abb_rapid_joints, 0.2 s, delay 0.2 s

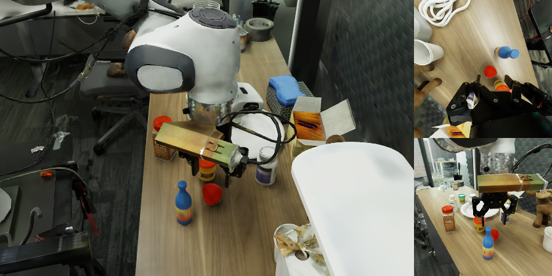R joints -19 11 1 -118 -1 129 -70, 549 -179 74, 0 1 -100, -78 62 1, 66. Camera 428 -697 635, 16 74 -65, 98 -22 -1
MoveAbsJ [-19.2,10.8,1.1,-118.4,-0.6,129.1,-69.8], vmax, fine, tool0;
g_MoveTo 66.4;

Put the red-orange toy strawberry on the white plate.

MoveAbsJ [-19.2,14.8,1.0,-120.2,-0.8,134.9,-69.7], vmax, fine, tool0;
g_MoveTo 66.3;
